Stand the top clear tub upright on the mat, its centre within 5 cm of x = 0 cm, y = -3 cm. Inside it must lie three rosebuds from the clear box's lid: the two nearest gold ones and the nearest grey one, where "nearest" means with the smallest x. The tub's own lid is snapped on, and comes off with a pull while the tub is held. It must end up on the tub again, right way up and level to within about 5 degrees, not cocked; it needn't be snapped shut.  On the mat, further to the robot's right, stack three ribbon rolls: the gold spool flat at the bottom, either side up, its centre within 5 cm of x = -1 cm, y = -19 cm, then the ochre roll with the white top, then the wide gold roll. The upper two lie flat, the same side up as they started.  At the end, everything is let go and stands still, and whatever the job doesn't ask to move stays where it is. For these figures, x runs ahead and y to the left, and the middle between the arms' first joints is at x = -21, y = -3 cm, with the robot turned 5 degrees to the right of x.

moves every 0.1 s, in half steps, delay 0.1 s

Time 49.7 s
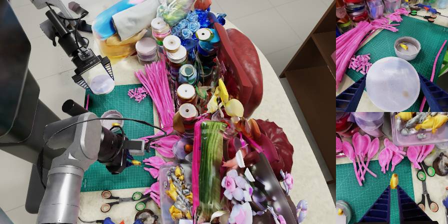C564 R466694297540592498498498400015e439613237 L430699374555550433422500437097e360611451

R459508564502494506500
R476504536500496504500
R476504536500496502500
R466508548500494504500
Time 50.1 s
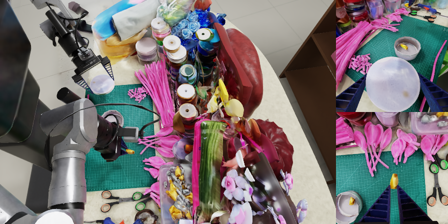C564 R460695307537593500501499400015e442619245 L430699374555550433422500437097e360611451

R459508562500492506500
R476506536
R476506536500496502500e520496542
R468506548500494504500e521496556
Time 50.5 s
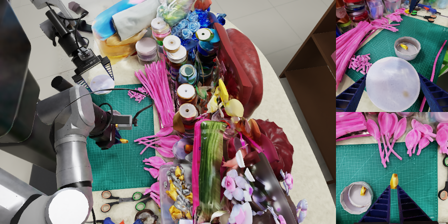C564 R453696317535594501505499400015e444623255 L430699374555550433422500437097e360611451

R461506560500492504500
R476506534
R476506534498496504500
R470506548498494504500e515492562
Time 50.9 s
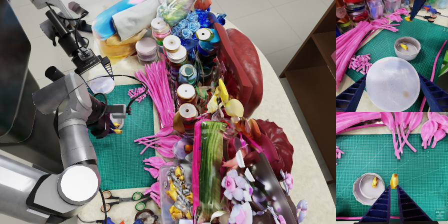C564 R447697327532595503509500400015e447624265 L430699374555550433422500437097e360611451

R461506562500492504500e515488572
R480506536
R478516534500496504500
R472524542500496504500
